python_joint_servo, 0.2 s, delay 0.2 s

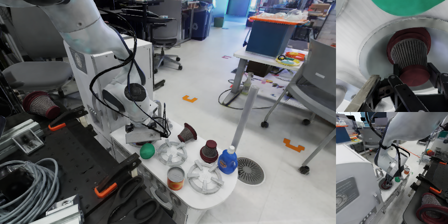R joints 22 83 -3 -79 100 166 -131, 590 173 11, 26 31 -92, -81 58 -3, 47. Camera 232 -334 595, 59 56 -59, 70 -71 3
arm.servo_j([0.377, 1.446, -0.059, -1.371, 1.751, 2.896, -2.282])
arm.gripper.move(0.047)

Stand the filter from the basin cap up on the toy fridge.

arm.servo_j([0.381, 1.263, -0.062, -1.572, 1.722, 2.909, -2.257])
arm.gripper.move(0.007)
